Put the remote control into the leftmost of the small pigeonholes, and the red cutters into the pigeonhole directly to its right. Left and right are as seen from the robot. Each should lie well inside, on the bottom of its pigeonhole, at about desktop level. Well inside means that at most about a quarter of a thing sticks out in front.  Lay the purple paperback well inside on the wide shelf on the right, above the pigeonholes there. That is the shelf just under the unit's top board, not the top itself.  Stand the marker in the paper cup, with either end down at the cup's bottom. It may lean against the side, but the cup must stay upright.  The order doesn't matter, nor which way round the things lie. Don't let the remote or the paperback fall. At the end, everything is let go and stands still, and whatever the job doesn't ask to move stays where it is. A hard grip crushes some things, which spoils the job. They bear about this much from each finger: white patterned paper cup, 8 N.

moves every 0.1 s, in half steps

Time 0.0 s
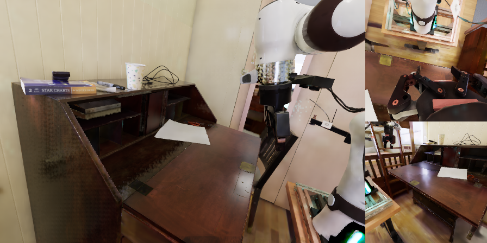C519 R574547360529595490476497403088e666449340

R495506530501500504460
R491514557504500509460
R491514564504500509460
R490518578504500511460
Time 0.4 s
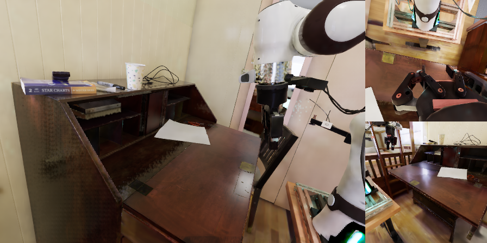C519 R572549366525596492475498403060e666449340

R488522586503500513462
R486524595503500515472
R490520576502498511482
R490520578504498511493
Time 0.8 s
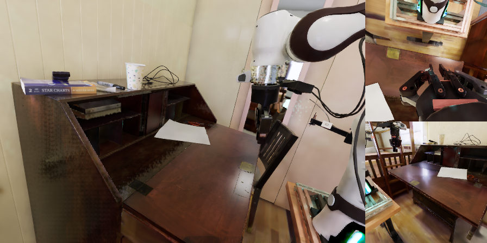C519 R571551377518598493474498404026e665449341

R487522583506498512500
R486524595505498514500
R490520576504498509500
R490522580504498509500
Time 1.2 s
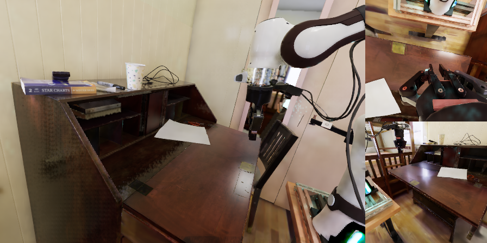C519 R569554389512599495473499404026e663448342

R487522583504498511500
R486524595505498514500
R492520578504498509500
R491520582504498509500
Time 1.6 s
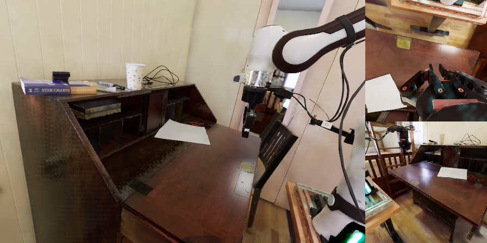C519 R567556399506600497472499404026e660447343

R488520586504498511500
R483522599505498514500
R489518582504498509500
R488518586504498509500
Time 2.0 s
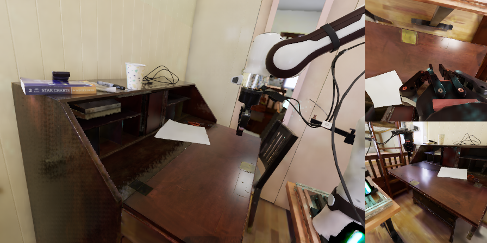C519 R565560410498600499472498404026e655446347

R482518592506496510500
R480518604506498512500
R484516585504498507500
R484518587504498509500
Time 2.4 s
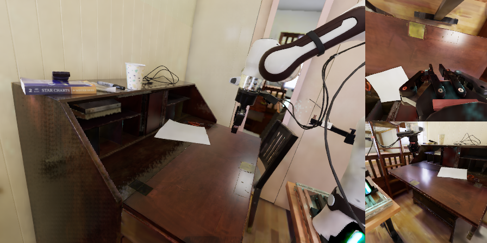C519 R564562421493600502471500404026e651445350

R481518590504498511500
R478520602503498513500
R482516584502498511500
R479518588504500511500
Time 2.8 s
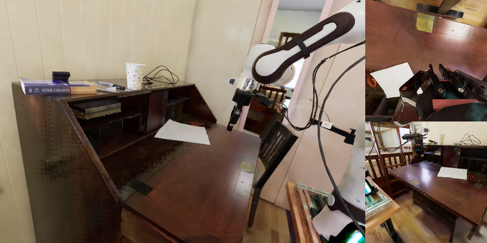C519 R563565433486599504471500404026e644444356

R477520591504500511500
R475522599505498514500
R479518581504498509500
R476520585504498509500
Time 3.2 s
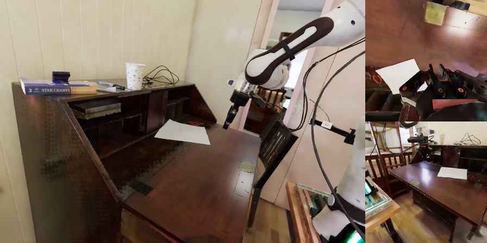C519 R561567444480598506470500405026e638445361

R473520590506498512500
R470522602507498516500
R476520585506498510500
R477522589506498510500
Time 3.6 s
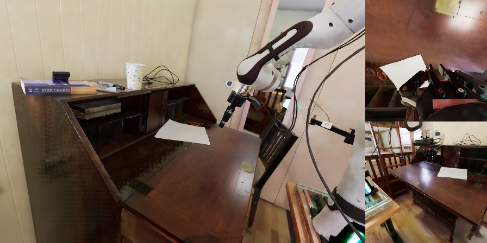C519 R559570455474596507469499405026e630446366

R474522595506498510500
R473522605507498514500
R479518590508498510500
R482522594508498510500
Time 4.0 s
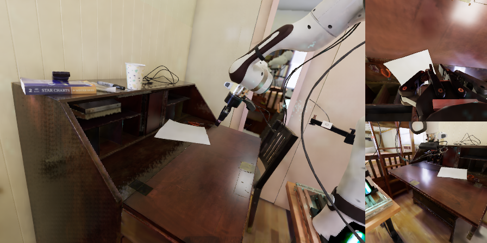C519 R556572466467594509469499405026e621449372

R481522600508498510500
R480524610509498512500
R483520590506498510500
R479522592506498512500
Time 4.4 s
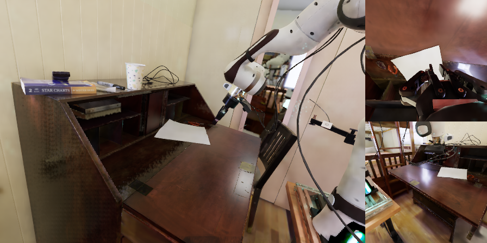C519 R555575478463592513468501405026e614453378

R474522593503498513500
R472522602505498515500
R476518585503496513500
R477522589503496513500
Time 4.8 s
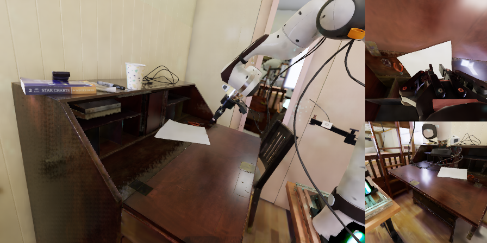C519 R554578489458589516467501406026e609458385

R474522593505496515500
R471522604504496517500
R476518587505496515500
R475520591505496515500
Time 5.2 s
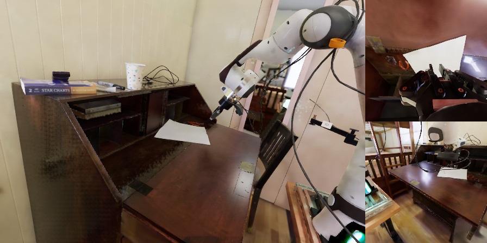C519 R552581500453586517467501406026e606464392

R471520596504498517500
R469520606506498518500
R473516588505496515500
R475520591507496516500
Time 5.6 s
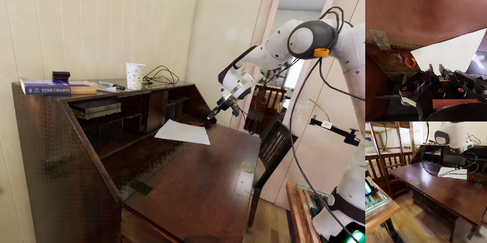C519 R550583511448583519466500406026e604471400

R473520596506496518500
R471520606508498520500
R475516589507498516500
R476518593507496516500
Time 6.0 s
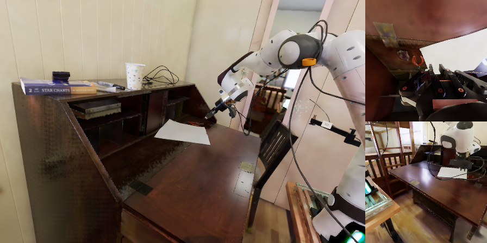C519 R548586522443579521465500406026e604479407

R474516595506496518500
R471514596506496518500
R475514591506496518500
R477514581507496516500
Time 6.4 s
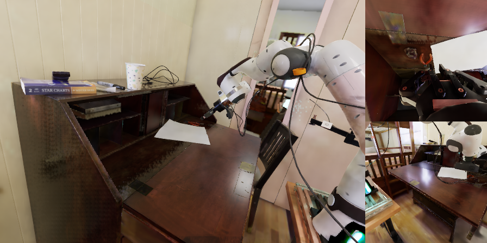C519 R546589533439576522465499406026e604487414

R477510571507498514500
R480506561505498514500
R480502551506496512500
R481500545504496511500
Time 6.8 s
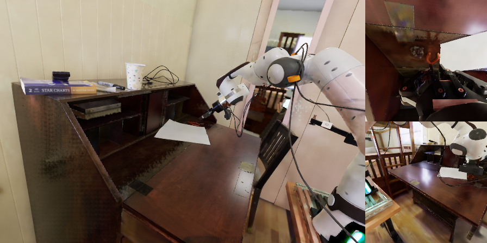C519 R545590539436574524465500406026e605494418

R484500541504498511500
R485498540504498511500
R487500536504498511500
R488498532502498511500
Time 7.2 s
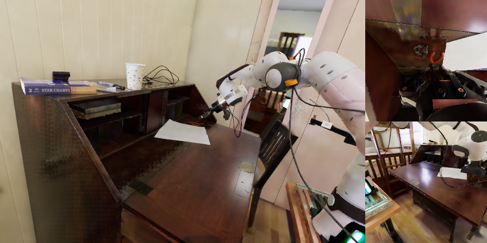C519 R544591542435572525465501406026e605498420

R490496526502498509500
R489494522502498509500
R490494518500498508500
R489492514501498506500
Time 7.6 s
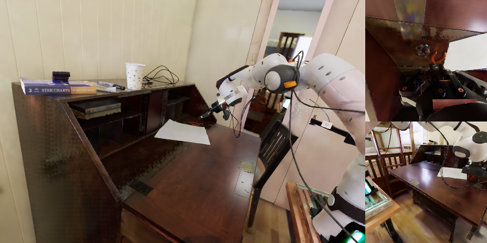C519 R544592544434571525465501406026e606500421

R491492514501498506500
R493494513501498506500
R493496511501500506500
R498498510
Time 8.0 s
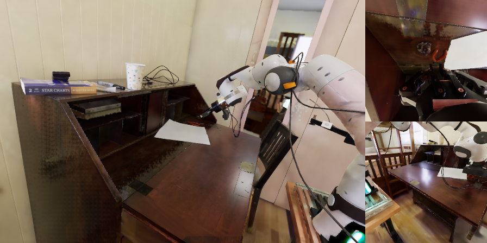C519 R543591545433570525466500406026e606501421

R499500506
hold
hold
hold
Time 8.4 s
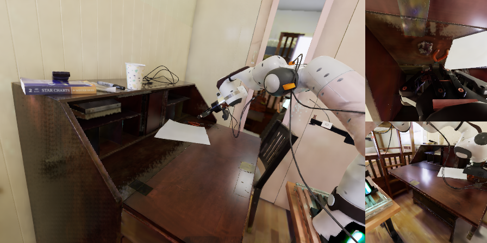C519 R543591546432569525466500406026e607502422

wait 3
R499504498
R494510499500498500500
R490514500
R490516500
R489518502500496498500
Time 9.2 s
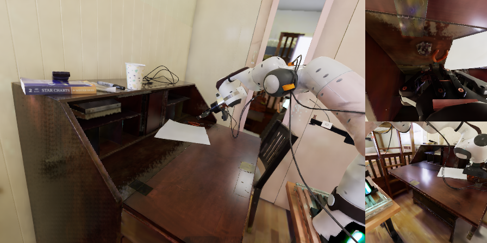C519 R542592545432569524466499406026e606504422

R489518504
R488518506
R488518506500496498500
R489518504
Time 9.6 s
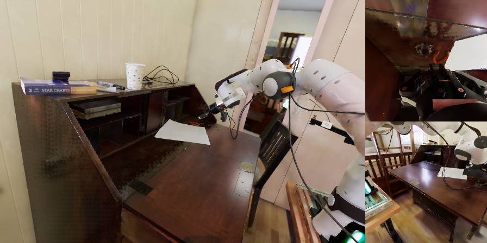C519 R540594546431569523467500405026e606506423

R489518504500496498500
R489520504
R491518504500496498500
R491518504
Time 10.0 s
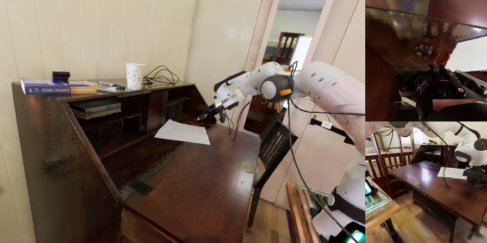C519 R539597546431569523469500405026e606509424

R491518504
R491520504500496498500
R493516504
R497518505
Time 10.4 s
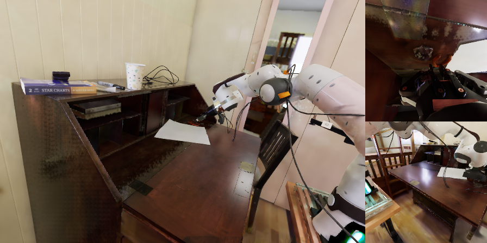C519 R537599546431569522470500405026e606512424

R499520504
R501518504
R501518502
R501518504
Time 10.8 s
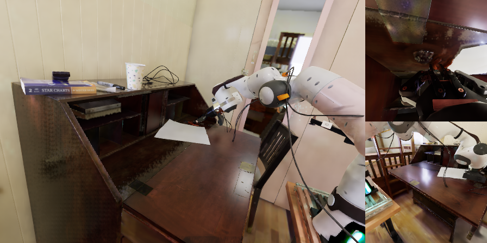C519 R537601546431569522470500405026e606514424

R501516502
R501518504
R503522503
R504524501
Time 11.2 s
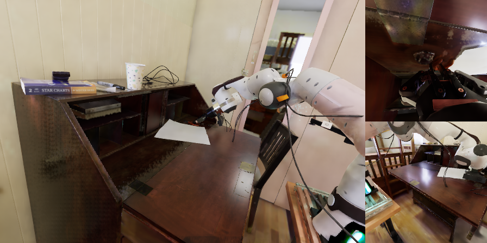C519 R537602546430568522470500405026e606515425

R504530499
R504536499
R507538497
R500500500500500500500
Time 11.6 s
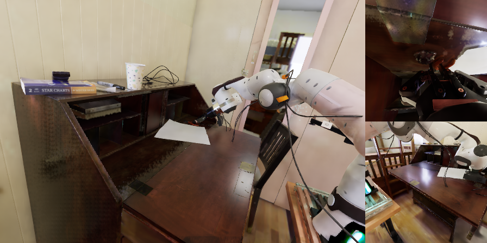C519 R536602547430568522470500405026e606517425

R500500500
hold
hold
R502500500
R502498500
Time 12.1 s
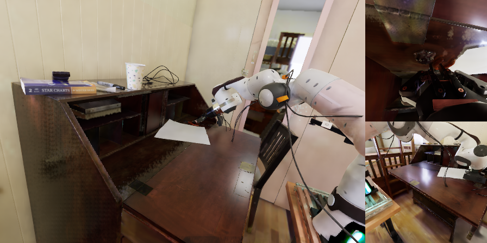C519 R536602547429567522470500405026e606517425

R502498500500500498474
R502498500500500498474
R502498500500500498477
R502498500500500498488
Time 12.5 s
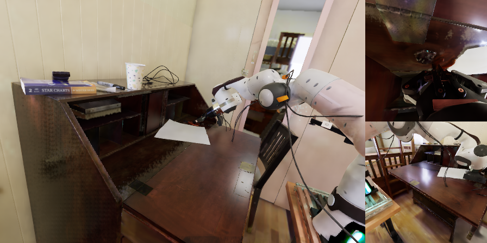C519 R536602547429567522470500405011e606517425

R502500500500500500490
R502500500500500500490
R502500500500502500490
hold
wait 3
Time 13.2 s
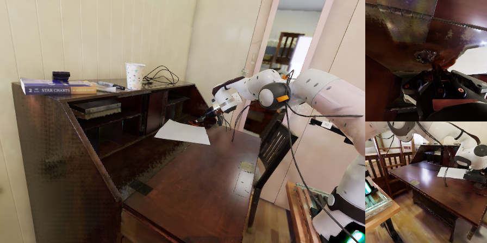C519 R536602547429567522470500405011e607516425

R503486497
R503472495
R506448483
R509428469
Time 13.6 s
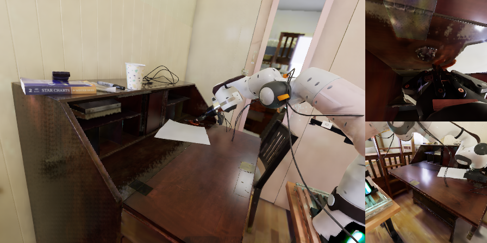C519 R537599548429567523469501405010e607514425

R507422452
R506422438
R505448442
R505472452
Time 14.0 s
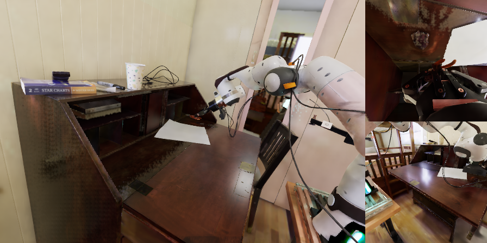C519 R537588544429567523469500405010e606502422

R506490464
R508500475
R506502483
R503500486
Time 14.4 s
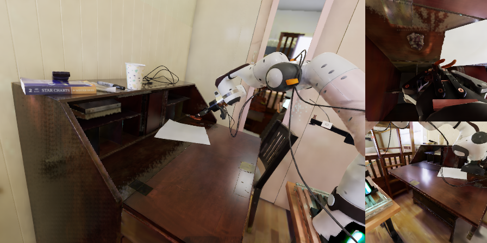C519 R538588541430568522469500405010e606499420

R500496490
R499492494
R499492498
R500494502
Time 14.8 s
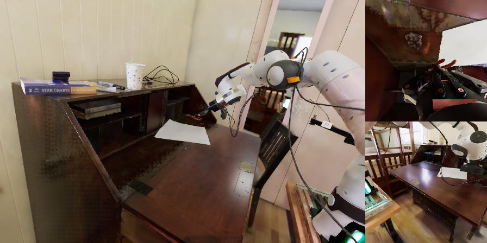C519 R537588539430568522470500405010e606497420

hold
R501502504
R501504504
R501504504
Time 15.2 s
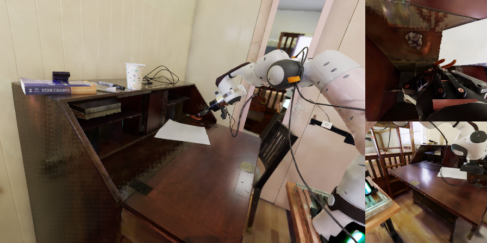C519 R538587540430567523470500405010e606496420

R499504504
R498504501
R498504501
R498504501
R500504502
R500504502
R499502504
R499502504
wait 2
R497498503
R497498503
R485496476499502498490
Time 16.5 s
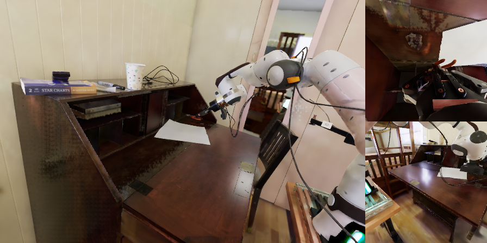C519 R538588540430568523470500405010e606496419

R471496450497504493490
R469496441496506493490
R467492420494508490490
R470486407493512488490
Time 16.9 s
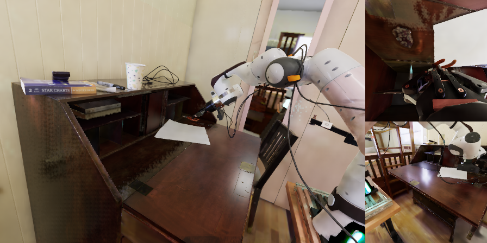C519 R532589535431569523470502405010e603495417

R475482396491514488490
R485480406490512489490
R488480403490512489490
R489482399488514489491
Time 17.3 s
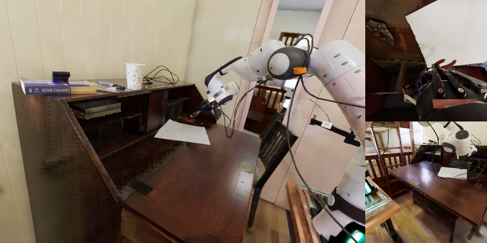C519 R524588523436573525465502406010e598487410

R486484392489514487491
R491486406490512489491
R490486401491510488491
R491486399491510486491
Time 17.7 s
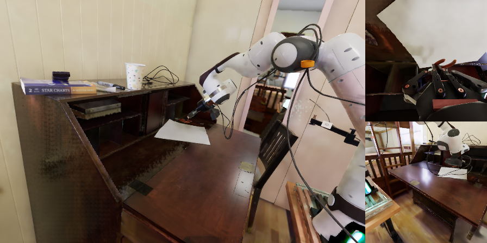C519 R519587512440576526461500408010e595482403

R488486392491512486491
R493486408491510488491
R490486403493510488491
R492486404493510488491
